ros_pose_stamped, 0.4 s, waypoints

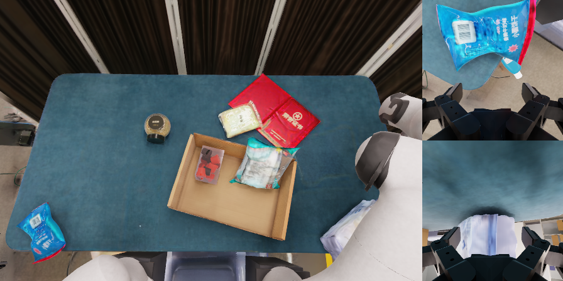R 321 -589 56, -77 34 -54, -41 -91 1, 85. L 82 590 118, -4 1 -100, -83 -56 3, 85. Camera 161 -11 872, 36 1 -93, 6 -100 1
right_pose: {position: {x: 0.3205, y: -0.5887, z: 0.0556}, orientation: {x: -0.857, y: 0.184, z: 0.471, w: 0.094}}
right_gripper: {position: 0.0848}
left_pose: {position: {x: 0.0823, y: 0.5902, z: 0.1185}, orientation: {x: 0.883, y: -0.469, z: -0.021, w: 0.005}}
left_gripper: {position: 0.0846}

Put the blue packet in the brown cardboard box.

right_pose: {position: {x: 0.3204, y: -0.5886, z: 0.0558}, orientation: {x: -0.857, y: 0.184, z: 0.472, w: 0.094}}
right_gripper: {position: 0.0847}
left_pose: {position: {x: 0.0758, y: 0.6043, z: 0.0375}, orientation: {x: 0.906, y: -0.423, z: 0.000, w: 0.001}}
left_gripper: {position: 0.0850}
